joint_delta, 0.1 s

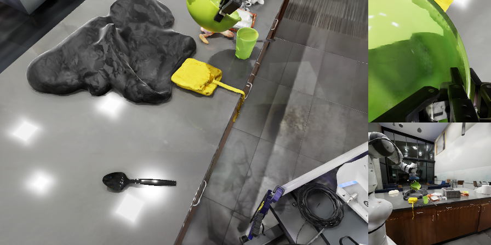R joints 9 -4 10 -115 27 124 -56, 544 270 322, 13 41 -90, -89 45 8, 6. Camera 36 618 746, 47 -21 -86, -43 -90 -1

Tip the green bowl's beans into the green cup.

R522507536501428523618494
